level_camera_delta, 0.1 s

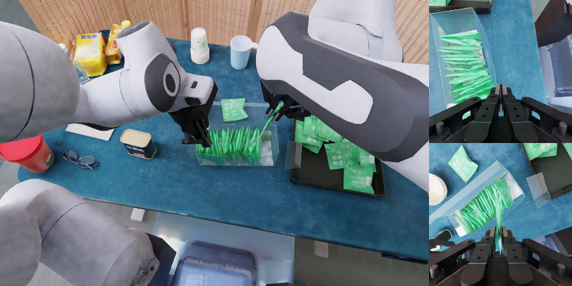R 137 522 356, -19 98 2, 78 16 -60, 8. L -24 636 344, 38 90 -21, -27 -11 -96, 2. Camera 810, 0 88 47, 100 0 0

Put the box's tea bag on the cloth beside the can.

R479486512486535523492 L492446511498501490498
